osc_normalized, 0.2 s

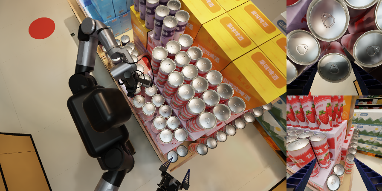R 245 -401 226, 88 40 -24, 42 -91 0, 103. L 247 109 205, 14 -12 -98, -67 -74 -1, 90. Camera 132 -195 1145, 14 25 -96, 87 -50 0

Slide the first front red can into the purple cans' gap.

[0.000, 0.000, 0.000, 0.000, 0.000, 0.000, -1.00, 0.000, 0.000, 0.000, 0.001, 0.006, -0.002, -0.29]
